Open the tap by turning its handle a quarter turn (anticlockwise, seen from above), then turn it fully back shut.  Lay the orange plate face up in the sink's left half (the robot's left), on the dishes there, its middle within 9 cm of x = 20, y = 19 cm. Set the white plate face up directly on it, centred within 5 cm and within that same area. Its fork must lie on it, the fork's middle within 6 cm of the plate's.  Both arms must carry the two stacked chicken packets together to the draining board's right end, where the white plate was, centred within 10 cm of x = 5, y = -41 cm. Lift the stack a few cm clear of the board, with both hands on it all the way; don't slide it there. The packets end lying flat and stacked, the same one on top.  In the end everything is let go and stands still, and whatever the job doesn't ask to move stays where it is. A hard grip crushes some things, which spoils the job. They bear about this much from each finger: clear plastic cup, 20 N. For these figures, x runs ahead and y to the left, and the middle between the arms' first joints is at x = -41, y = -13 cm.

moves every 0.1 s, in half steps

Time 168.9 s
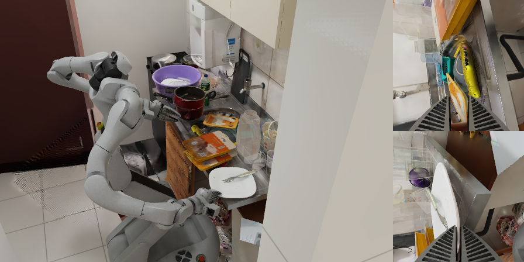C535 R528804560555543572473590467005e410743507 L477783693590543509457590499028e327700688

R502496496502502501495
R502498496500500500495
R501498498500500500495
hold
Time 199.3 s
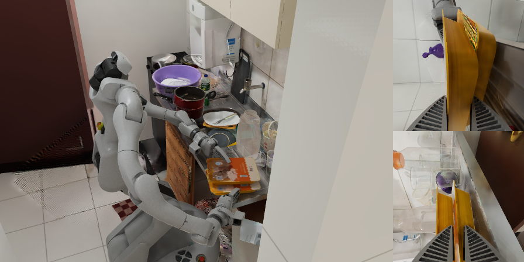C535 R550800562547515587492599487016e449741499 L542795603560514421491599512039e418750699

R498508499 L496504494500502500511
R499508497 L496504494500502500506
R499508497 L496508494
R499508497 L496508494
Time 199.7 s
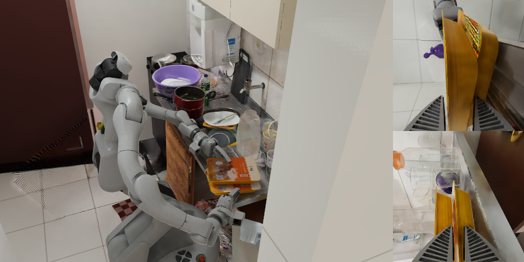C535 R550800562547515587492599487016e449741499 L542795603559514421492599511046e419750699

R498508499 L495508496
R497506497499498502504 L493508497501502503516
R495504496 L492508499501502503516
R496496488 L487506510501500503509
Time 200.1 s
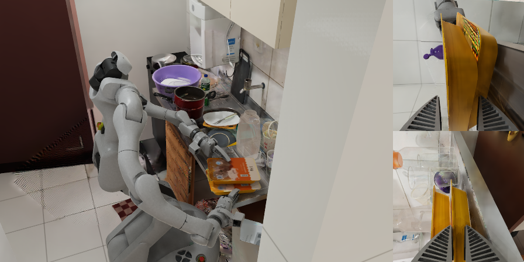C535 R549801561546515587491599487019e449741498 L542795602559514420492599511060e418750699

R491496479 L484504519
R484496465 L473506528
R481492458 L469502535
R477476450 L464488541
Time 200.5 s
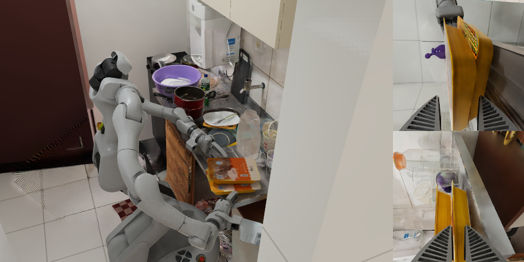C535 R546799554546515587492599487019e448738496 L537792608559514421492599511061e413749703

R473466446 L460478546
R470460447 L458474545
R473456450 L458472544
R479468466 L469484528
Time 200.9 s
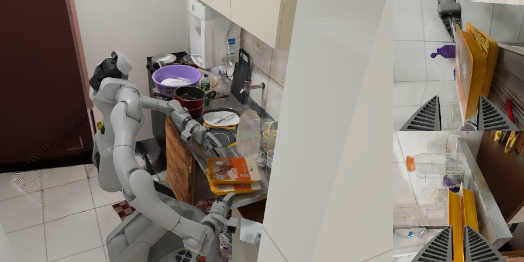C535 R541792544546516587492599486019e445732491 L531785617559513421492599511061e405745709

R484484481 L479498515
R495488491e489502500 L489504506
R501490498e494506504 L494506504
R502496501 L496508500
